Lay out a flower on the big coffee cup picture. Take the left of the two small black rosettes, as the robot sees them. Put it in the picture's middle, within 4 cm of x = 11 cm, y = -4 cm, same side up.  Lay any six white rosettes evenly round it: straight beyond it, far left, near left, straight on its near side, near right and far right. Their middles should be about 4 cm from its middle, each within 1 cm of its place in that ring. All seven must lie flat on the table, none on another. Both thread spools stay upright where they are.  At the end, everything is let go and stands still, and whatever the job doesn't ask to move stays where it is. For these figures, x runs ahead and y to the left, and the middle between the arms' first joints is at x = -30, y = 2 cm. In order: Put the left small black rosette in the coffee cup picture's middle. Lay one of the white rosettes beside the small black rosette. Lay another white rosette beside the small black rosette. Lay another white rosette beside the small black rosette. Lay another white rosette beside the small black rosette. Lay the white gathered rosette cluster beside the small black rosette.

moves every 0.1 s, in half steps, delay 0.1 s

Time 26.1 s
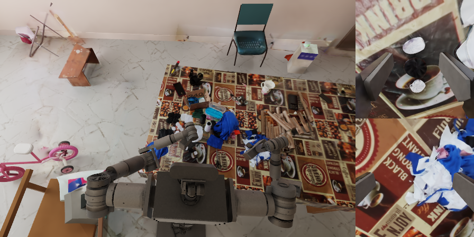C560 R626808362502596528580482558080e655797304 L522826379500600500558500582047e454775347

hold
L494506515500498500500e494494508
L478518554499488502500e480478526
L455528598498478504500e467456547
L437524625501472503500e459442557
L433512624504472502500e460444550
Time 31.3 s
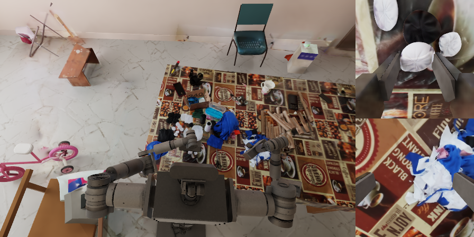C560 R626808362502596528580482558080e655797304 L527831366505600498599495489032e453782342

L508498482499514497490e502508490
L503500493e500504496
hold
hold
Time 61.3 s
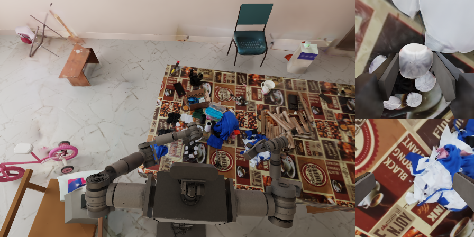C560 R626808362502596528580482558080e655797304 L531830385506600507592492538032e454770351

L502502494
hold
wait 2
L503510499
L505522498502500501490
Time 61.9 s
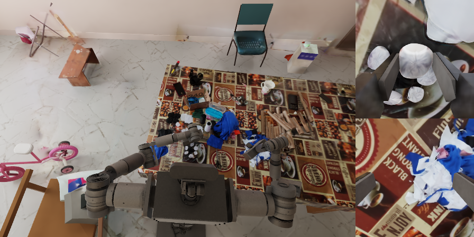C560 R626808362502596528580482558080e655797304 L531831384506600507592492538032e454772350

L503524497e514520478
L502520496e515524474
L506514492
L503508497
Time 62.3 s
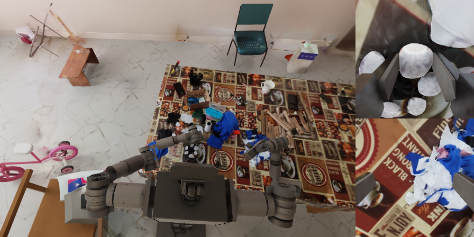C560 R626808362502596528580482558080e655797304 L531836385505600508592492538032e455775347

L500504500500500500514
L500500500500500500507
hold
hold
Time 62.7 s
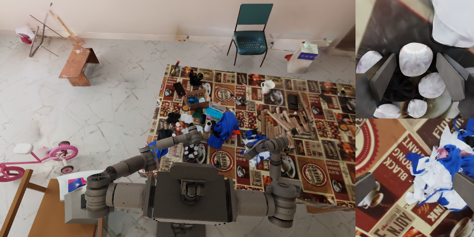C560 R626808362502596528580482558080e655797304 L531836384505600508592492538041e456775346

hold
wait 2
L502486501
L501470503
L502450501500500500506e507482509
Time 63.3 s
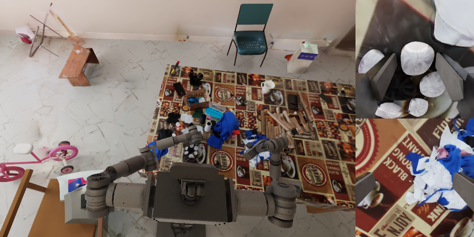C560 R626808362502596528580482558080e655797304 L531834384505600507592493538040e456774347

L501430503500500500506
L504422502500500500537
L503418503503500499535
L500430506503500499515
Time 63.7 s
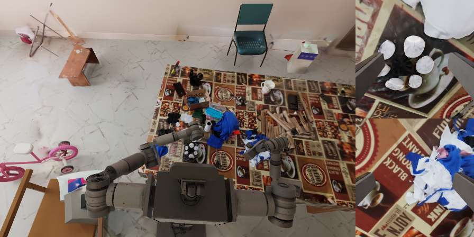C560 R626808362502596528580482558080e655797304 L531821384505600506592493539073e457769351

L501446503
L501472503
L501492503
hold
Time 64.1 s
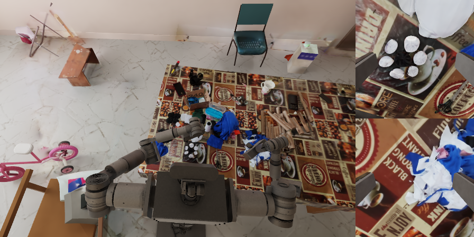C560 R626808362502596528580482558080e655797304 L531812385505600507592492539080e457763354

hold
hold
hold
hold
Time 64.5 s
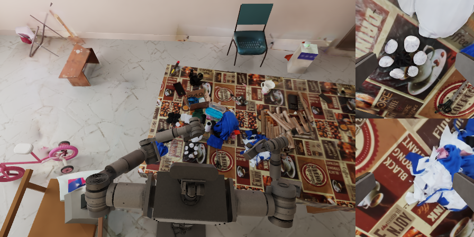C560 R626808362502596528580482558080e655797304 L531812385505600507592492539080e457763354

hold
hold
hold
hold
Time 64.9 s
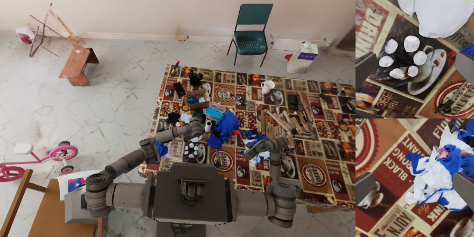C560 R626808362502596528580482558080e655797304 L531812385505600507592492539080e457763354

hold
hold
hold
hold
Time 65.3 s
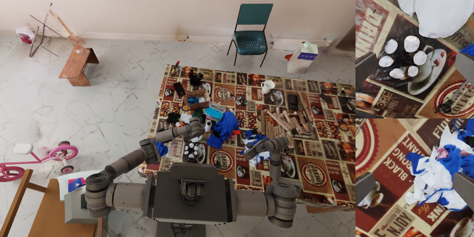C560 R626808362502596528580482558080e655797304 L531812385505600507592492539080e457763354

done
